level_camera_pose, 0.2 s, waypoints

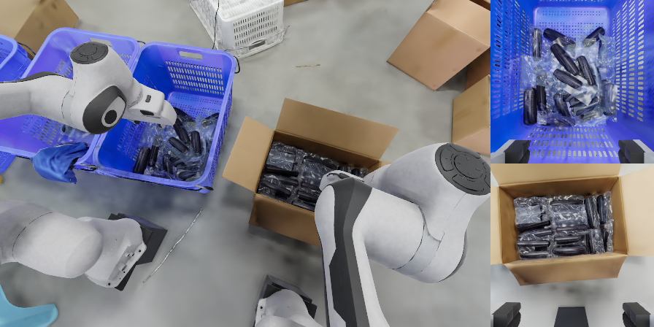R 263 534 89, 1 100 2, 92 0 -39, 78. L -303 622 355, 0 100 2, 99 0 -16, 69. Camera 1036, 0 94 33, 100 0 0
R566633272501600502592500461078 L424655339500600502599500484069

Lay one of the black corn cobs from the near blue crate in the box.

L425663344500600503600501492070
